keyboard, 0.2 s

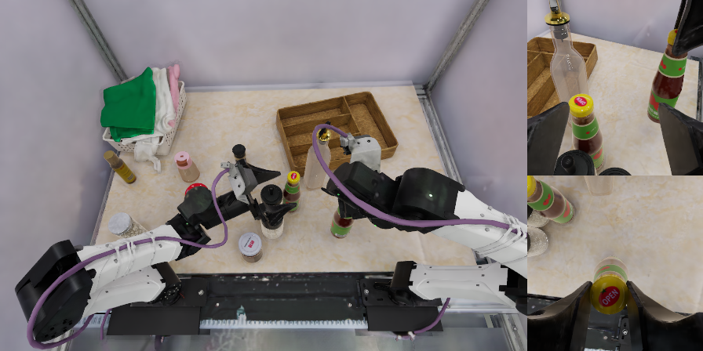R 173 611 276, -7 75 66, 99 -5 15, 32. L 23 623 311, 91 -11 39, 39 -3 -92, 88. Camera 860, -3 87 49, 100 4 0

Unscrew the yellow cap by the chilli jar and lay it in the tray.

R> d14 r11 w3 e11 x16 L> d47 f21 s7 k1 q2
